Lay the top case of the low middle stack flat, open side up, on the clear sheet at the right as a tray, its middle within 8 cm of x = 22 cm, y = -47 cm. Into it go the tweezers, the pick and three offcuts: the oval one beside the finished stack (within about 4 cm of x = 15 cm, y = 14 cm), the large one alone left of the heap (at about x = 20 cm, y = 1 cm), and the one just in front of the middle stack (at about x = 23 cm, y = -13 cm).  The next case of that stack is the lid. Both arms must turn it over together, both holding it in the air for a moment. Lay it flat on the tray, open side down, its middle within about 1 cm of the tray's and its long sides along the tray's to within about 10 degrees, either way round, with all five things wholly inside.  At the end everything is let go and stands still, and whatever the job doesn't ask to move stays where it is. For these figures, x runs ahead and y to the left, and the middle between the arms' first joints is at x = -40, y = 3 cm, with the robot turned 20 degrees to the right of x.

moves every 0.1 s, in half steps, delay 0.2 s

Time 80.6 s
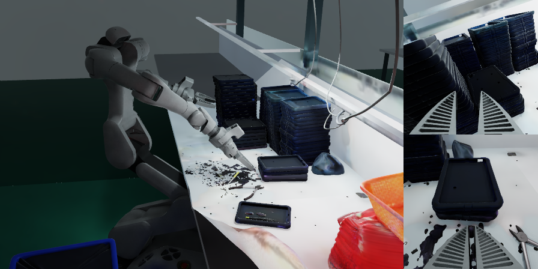C520 R558698684569572507510500400009e445600623 L518656800592536513502530405041e373603837

hold
hold
hold
hold
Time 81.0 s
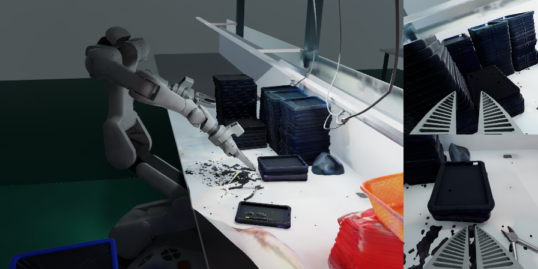C520 R558696682569572507510500400009e443599621 L518656800592536513502530405041e373603837

hold
R502500481500502500500
R504500462500504500500
R506498443500506500500
R508496431500508500500
R508496423500508500500
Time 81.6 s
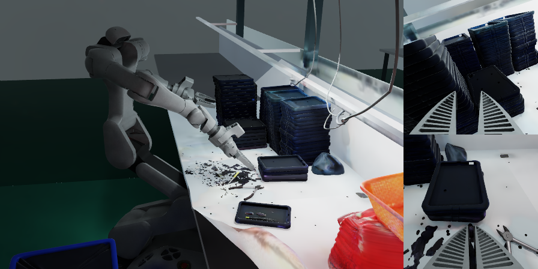C520 R558696676569572505507500400009e441599619 L518656800592536513502530405041e373603837

R508498423500508500500e471506480
R508498423498508500500e471508482
R502502426500508500500
R503504428500506500500
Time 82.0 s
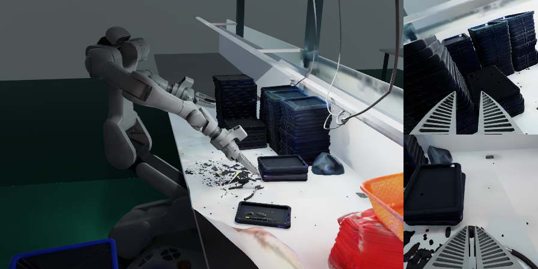C520 R560695663570572502503500400009e437599616 L518656800592536513502530405041e373603837

R507498427500508500500
R506498425500508500500
R506496425500508500500
R504498423500508500500
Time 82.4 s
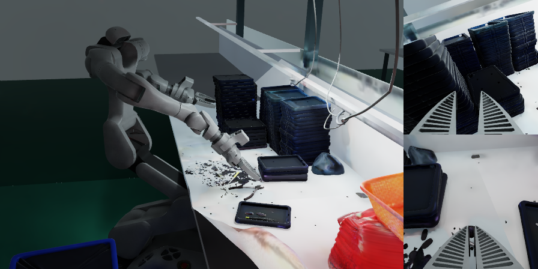C520 R560695649570572498498500400009e433599613 L518656800592536513502530405041e373603837

R506498425500508500500e480510492
R506498425500508500500e482514494
R501506426500508502500
R499508429500506502500
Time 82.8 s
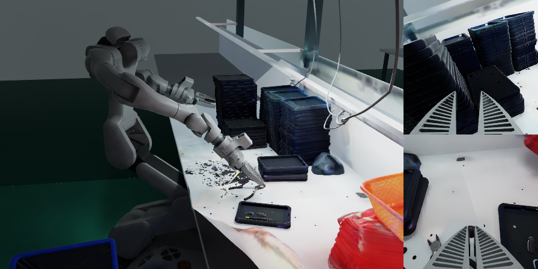C520 R562694635570571494492500400009e430599612 L518656800592536513502530405041e373603837

R507496429500506500500
R507494427500508500500
R509494427500508500500
R511494428502508498500e496512501
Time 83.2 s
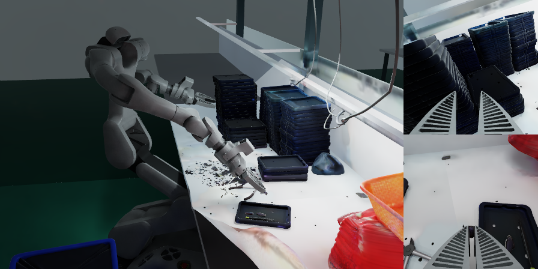C520 R562695619568572490487499401009e427600611 L518656800592536513502530405041e373603837

R511496428502508498500e497516503
R501526436500508502500
R501536449
R508526470
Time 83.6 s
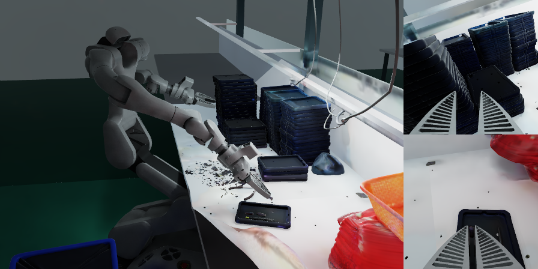C520 R564695604568572486481500402009e427602611 L518656800592536513502530405041e373603837

R507526484
R507528492500502500500
R505528497
R506524499
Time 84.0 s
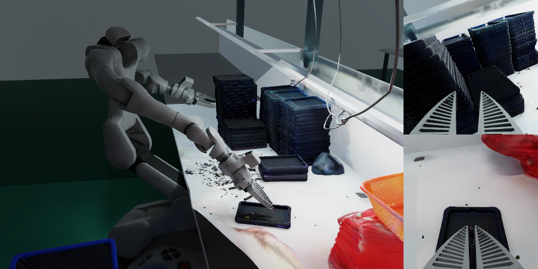C520 R565700600568572486480499402009e429604613 L518656800592536513502530405041e373603837

R504518499
R504514501
R505512503
R503512503
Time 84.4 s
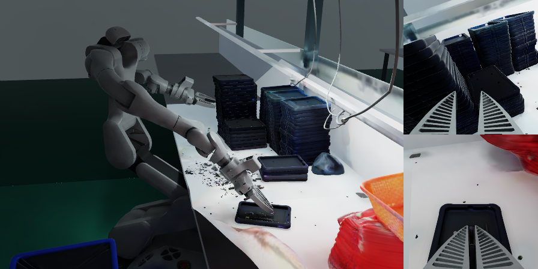C520 R566704599568572485479499402009e431606615 L518656800592536513502530405041e373603837

R503512503
R502512502
R503510503
R501508504
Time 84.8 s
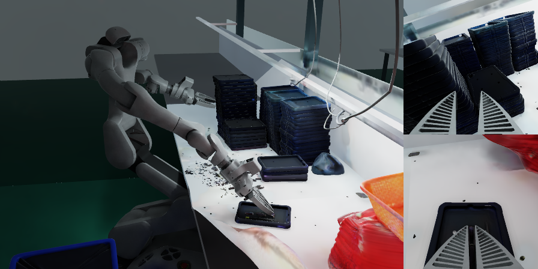C520 R566706599568572485479499402009e431608616 L518656800592536513502530405041e373603837

R501504504
hold
hold
hold
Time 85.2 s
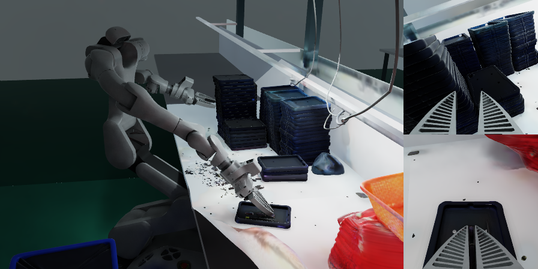C520 R566707599568572485479499402009e432608616 L518656800592536513502530405041e373603837

hold
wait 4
R500500500502500500522
R502500500502500500522
R498488500500500500513
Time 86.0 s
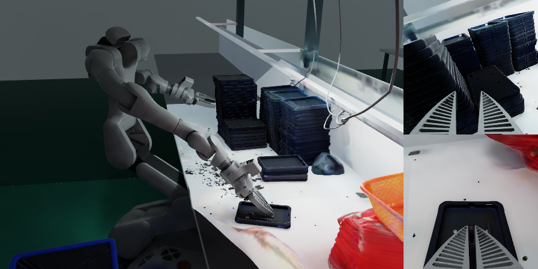C520 R566707599568572486480500402017e431608616 L518656800592536513502530405041e373603837

R493474506
R486458511498494500493
R482450520498490502493
R479460537497482505500
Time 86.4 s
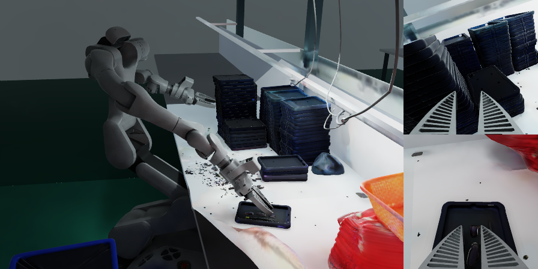C520 R566704601568572487481500402028e430607615 L518656800592536513502530405041e373603837

R480472549497476505500
R480484561497472507500
R482486561497470507500
R481488565497470507500e493494495
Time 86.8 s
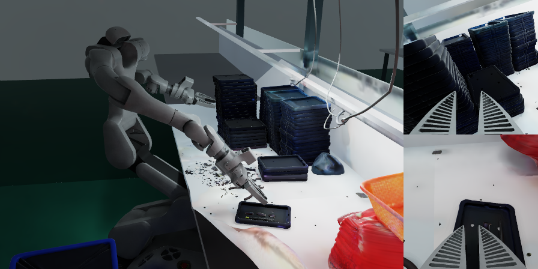C520 R561699611567574496498497400022e427601611 L518656800592536513502530405041e373603837

R481488563497470505500e493498495
R475498567499470506500
R473502565498472509500
R479490564497472507500
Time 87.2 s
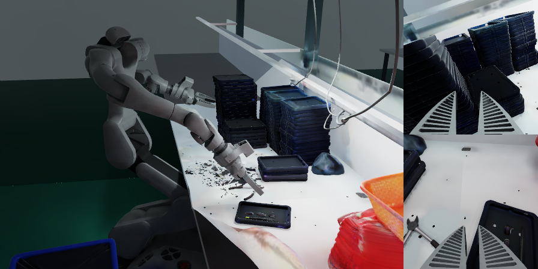C520 R558697623564577508517496402022e426599610 L518656800592536513502530405041e373603837

R482488567497470507500
R481490565497470507500
R482490567497470505500
R482490567497470505500e514498507
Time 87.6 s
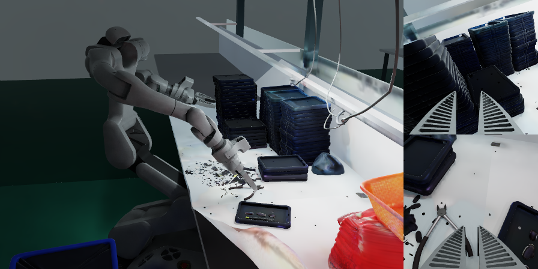C520 R552697638556580520539495408022e428596610 L518656800592536513502530405041e373603837

R482490567495470507500e518500508
R478494570498470509500
R474498571498470509500
R482492567497470505500
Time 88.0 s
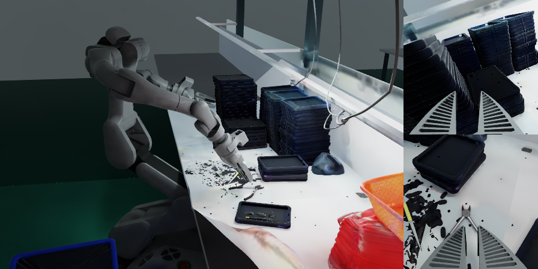C520 R549695650549583528556495417022e431595611 L518656800592536513502530405041e373603837

R481490565495470505500
R482490569497470507500
R484488569497470507500
R486490566497470505500e531500522
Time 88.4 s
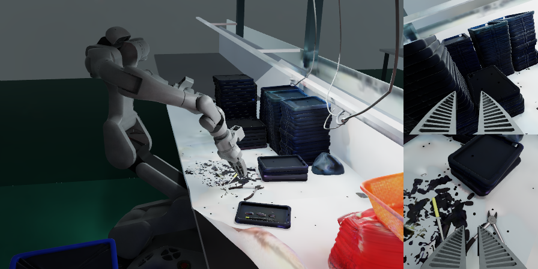C520 R543695665536586536574497433022e437593614 L518656800592536513502530405041e373603837

R484488569497470505500e532502524
R480498570497472507500
R482504567497472507500
R494518559499480504500
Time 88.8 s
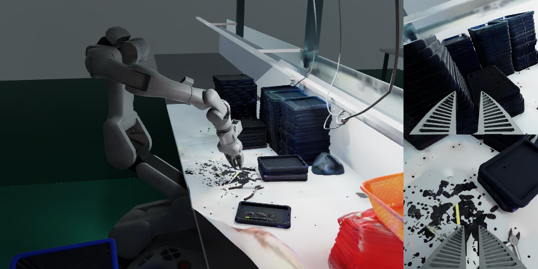C520 R540694676526588540586498448022e442593618 L518656800592536513502530405041e373603837

R501532545498488502500
R498532531498494502500
R499530523
R503528516
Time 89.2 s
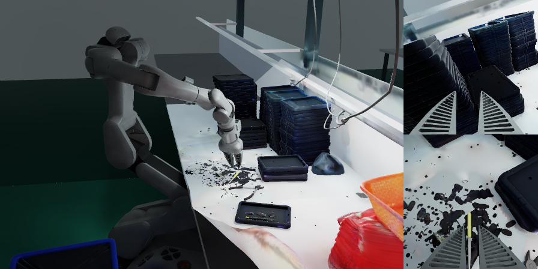C520 R539698687519589542591500459022e448594624 L518656800592536513502530405041e373603837

R504526511e503528514
R506520509e500524510
R500518508
R499514506
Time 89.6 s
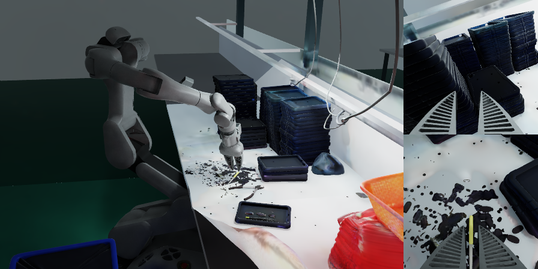C520 R540703689518589541592500460022e450598627 L518656800592536513502530405041e373603837

R503510505
R505508505
R505506505
R506506507
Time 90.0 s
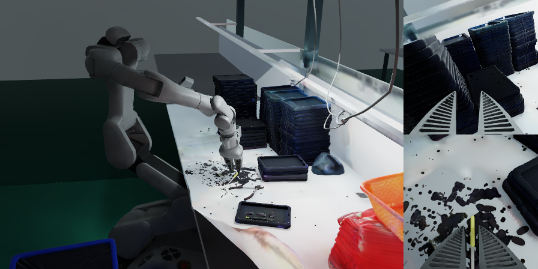C520 R540706690518589541592501460022e450601629 L518656800592536513502530405041e373603837

R505504505
R503502503
R504498501
R504496501
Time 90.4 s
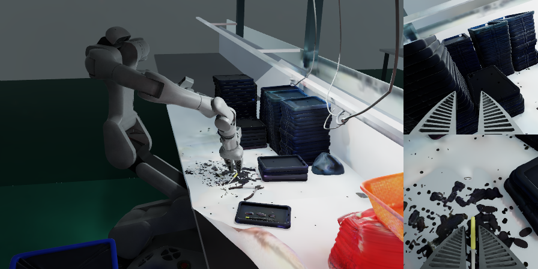C520 R540707691517589541592501460022e451601630 L518656800592536513502530405041e373603837

R504496501
R504496501
R504498499
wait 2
R502502500
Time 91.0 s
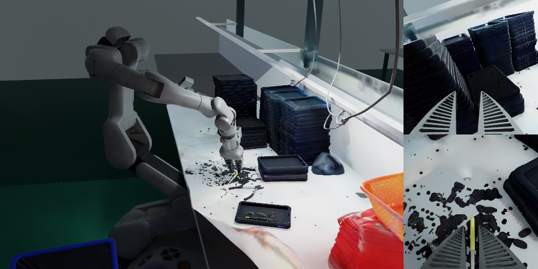C520 R540707691518589542592500460022e451602630 L518656800592536513502530405041e373603837

R504506499
R502508500
R500508500
R498506500
R498504502
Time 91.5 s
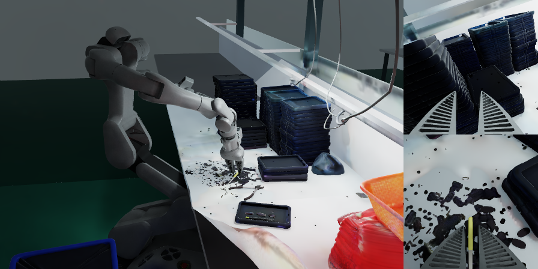C520 R541708691518589541591500459022e451602630 L518656800592536513502530405041e373603837

R497504503
R496506501
R496504501500500500494
R498502500500500500494
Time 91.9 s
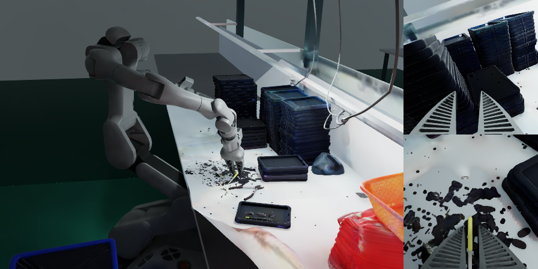C520 R541709691518589541591500459022e451603630 L518656800592536513502530405041e373603837

hold
hold
hold
hold
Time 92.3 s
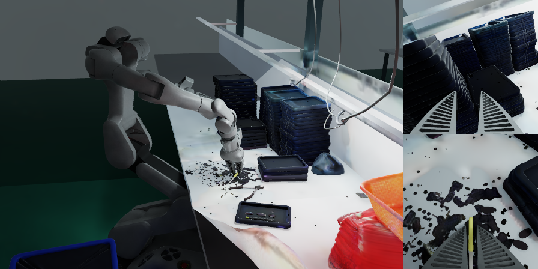C520 R541709691519589542591500460015e451603630 L518656800592536513502530405041e373603837

R498502498500500500490
R498502498500500500490
hold
hold
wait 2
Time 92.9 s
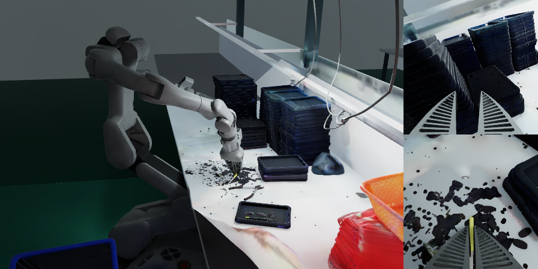C520 R541709691519589542591500459007e450603630 L518656800592536513502530405041e373603837

R499492496
R496484493
R497468478
R499456465
R506454450
R512456440
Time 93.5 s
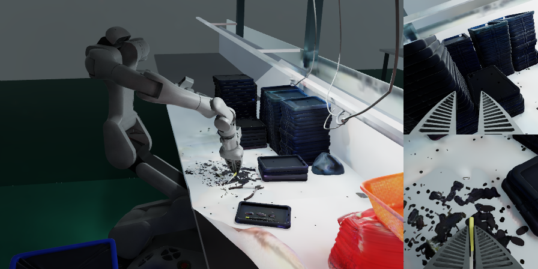C520 R540705689519589542592500460007e449601628 L518656800592536513502530405041e373603837

R516456433
R518456433
R517458435e492494491
R516460439e494498493
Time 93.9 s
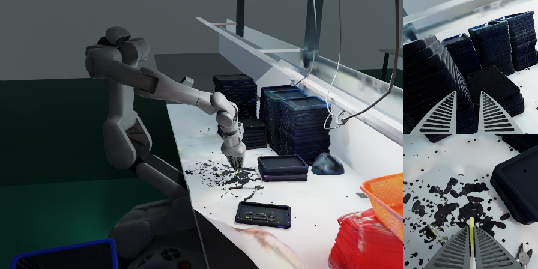C520 R542697677518589542592500460007e447596624 L518656800592536513502530405041e373603837

R507478466
R501494485
R502496500
R502496500
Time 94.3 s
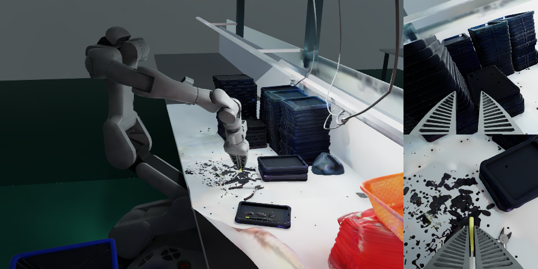C520 R544692669519589541591500459007e446596623 L518656800592536513502530405041e373603837

R500496502
R500496502
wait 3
R508498482502510500500 L508500490502504502500
R515500464502522500500 L516500478505510505500
R519504445500534500500 L528500459508516509500
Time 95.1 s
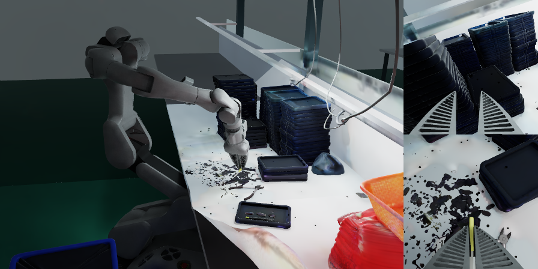C520 R544691669519589542591500458007e446596622 L518656799592536513501531405041e374604838

R520506440500538500500 L534500448508520510500
R521506436500540500500 L540496440511522512500
R519508435502540500500 L544496437511524512500
R517508435502540500500e479522488 L548490437511524512500
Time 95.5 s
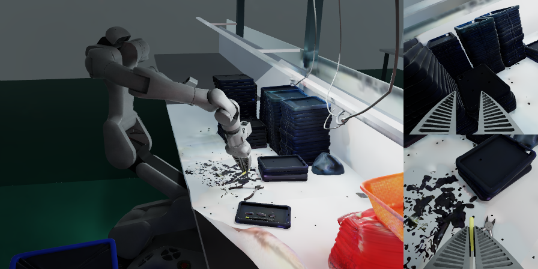C520 R549691659529588537580499440007e443596620 L523658792590543505488535407041e382612839

R516510433500540500500 L550490438512524510500
R510516434500542502500 L552484440512524508500e660546519
R513514436500540500500 L551486440512524510500e683478553
R515512435500540500500 L556488445515524511500e700428565
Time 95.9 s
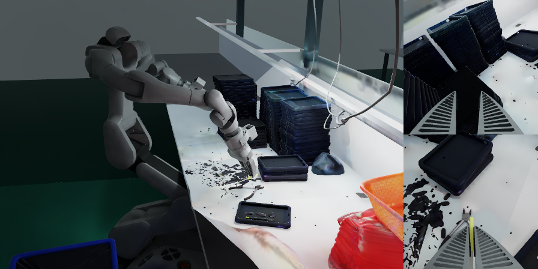C520 R554691646540587528560499420007e441599619 L530659779585552494470539413041e403628840

R515512435502540500500 L563488439519528514500e715402556
R514512434502540500500 L569484438522530516500e716374544
R514514434500540502500 L575480439521530514500e702348528
R513514436500540502500 L577478447521524512500e672330508
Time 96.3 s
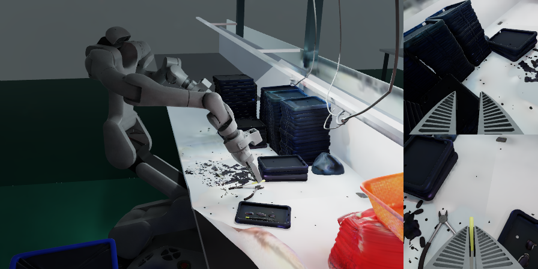C520 R560691632549586515532499405007e440602619 L536661766577561483451540422041e433618846

R516512441500538500500e513530524 L572478454516518507500e630332486
R516514439500538500500e516532529 L564480454511514506500
R508528443503538503500 L555486449510514508500
R510540451503536503500 L568470453509510502500e594492451
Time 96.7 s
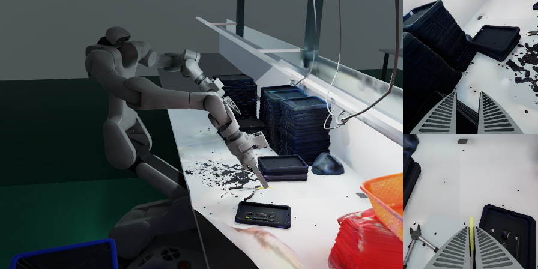C520 R565690620552585503508499400007e442606622 L545662755568571478436541434041e459596847

R519544453502534500500 L572464435505510503500e602552441
R518554471502522500500 L574464415503510505500e611558425
R513560485500512500500 L572466405501510506500e609536415
R508552498 L570464407497504503500e591514419
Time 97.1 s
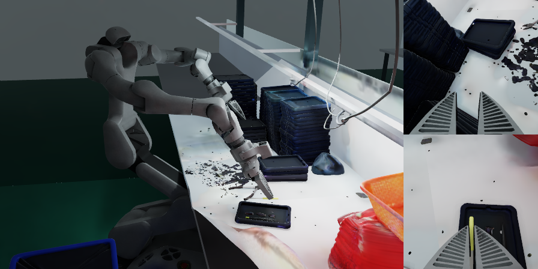C520 R568697609551585492483500401007e447610630 L551666749560577480430539440041e474588839

R505542503 L559476422495498503500
R503522503 L547492433493490506500
R501510504 L539504434493486506500e553444442
R498504502 L550492436488476501500e549412444
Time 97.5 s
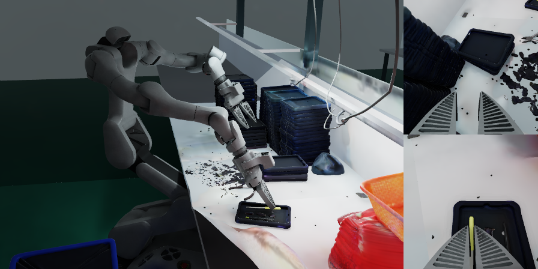C520 R570706607551585490480500402007e451612636 L562667732554581479427533440041e492590823

L554484435484468499500
L555476441481464496500
R498504498 L552474446482464494500
R498504498 L545474453482462492500e523396417
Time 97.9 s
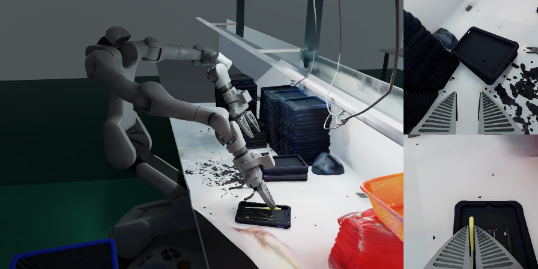C520 R570706608551585490480500402007e451612637 L566672723553583483436526428041e500579812

L541472454481462490500
L537472455483464489500
L527486462484464491500
L521492467486464493500
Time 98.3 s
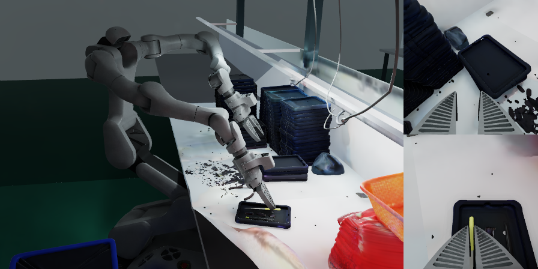C520 R570706607551585489480500402007e451613637 L571674716558581490459519411041e505563797

L518498470486466493500
L516502472486466493500
L511506477489468494500e491490418
L508502482493478495500e490490437
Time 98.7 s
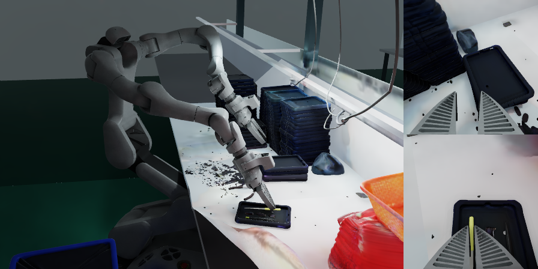C520 R570706608551585490480500402007e451613637 L574675711562578498483510402041e506556779

L508500482493484497500
L507504486493484497500
L504508491494484499500e491500459
L500508492496486499500e489498459
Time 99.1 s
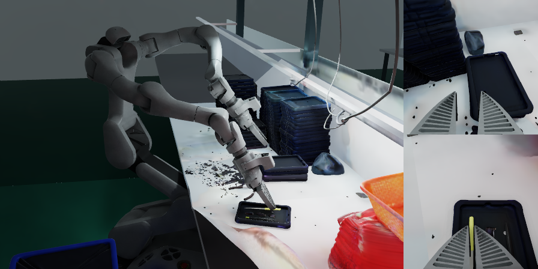C520 R570706608551585490480500402007e451613637 L575676708564577504500505400041e504555768

L506498490497492497500
L504500491496492499500
L503508495496488499500
L503506493496488499500e492504473
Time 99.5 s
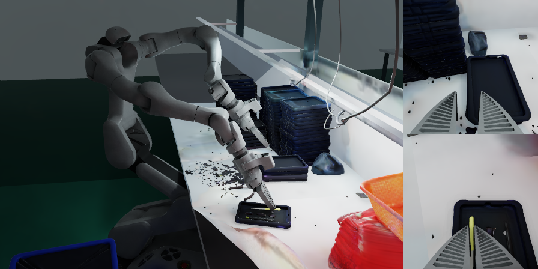C520 R570706608551585490480500402007e451613637 L576677707564577507508502400041e503556761

L497506497498494500500e493498479
L503498497
L504496499
hold
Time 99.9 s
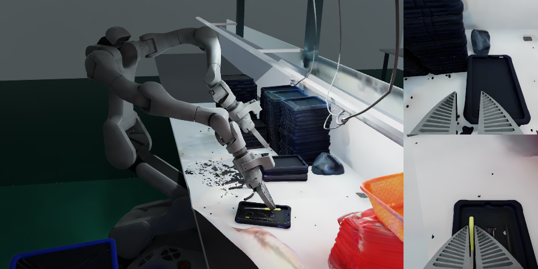C520 R570706608551585490480500402007e451613637 L576678706564577509513500401041e502557759

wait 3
R500500500500502500515 L511506502
R500498500500502500515 L521514504
R498484500500500500510 L532528505
R497470503 L539534508
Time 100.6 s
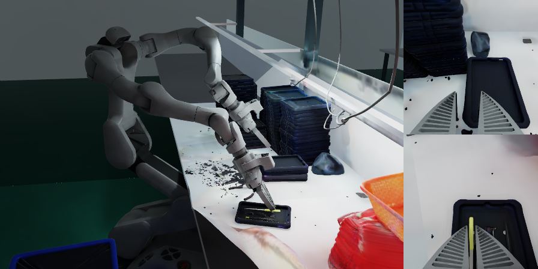C520 R569707607551586489480500402015e451613636 L578678706564576508514499401041e502557758

R487452499 L543542509500504502500
R484440501 L544548507
R477436505500502500530 L535550509
R473442508500502500530 L522544506
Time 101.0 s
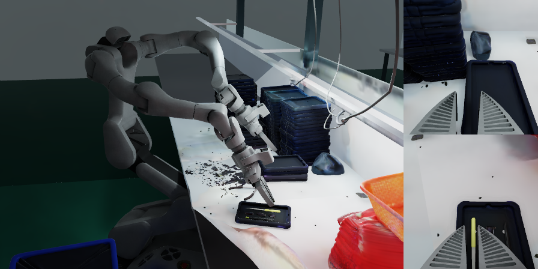C520 R568699609551585490480500402020e447611631 L588685707564577507513499401041e503563757

R476464503500500502517 L509532502
R478474503 L504522501e504526501
R481472506 L502518500e505522505
R483472508 L501518504
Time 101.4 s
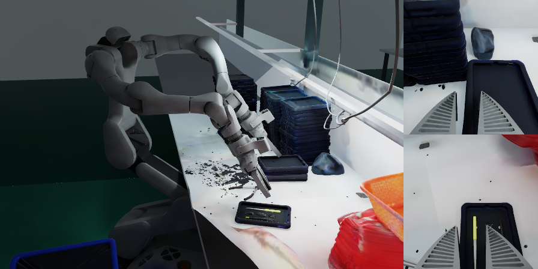C520 R564691611551586490480501402049e443610626 L591691708564577507513499401041e504568756

R484482503 L499514504
R488486501 L500508500
R490488502 L499504496502502500485
R490488502 L497502497500502500485
